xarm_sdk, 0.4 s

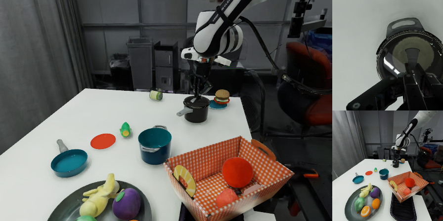R 471 -448 109, 8 -5 -100, -67 73 -9, 11. Camera 482 403 511, 13 -86 -49, -99 -14 -1
arm.set_servo_cartesian([471.1, -448.3, 109.1, -174.7, 1.5, -137.2])
arm.set_gripper_position(111)

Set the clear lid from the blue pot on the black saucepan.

arm.set_servo_cartesian([472.6, -449.9, 109.4, -174.7, 1.6, -137.4])
arm.set_gripper_position(0)
